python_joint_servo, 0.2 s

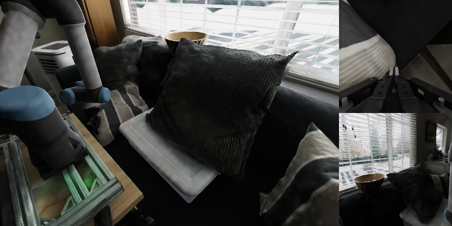R joints -139 -36 128 -163 -98 86, 191 301 107, -15 -32 -93, -66 -67 34, 1. Camera 37 -537 781, 52 59 -61, 72 -69 -5
arm.servo_j([-2.419, -0.630, 2.239, -2.844, -1.715, 1.509])
arm.gripper.move(0.001)

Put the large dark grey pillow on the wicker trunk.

arm.servo_j([-2.377, -0.637, 2.176, -2.769, -1.658, 1.646])
arm.gripper.move(0.000)
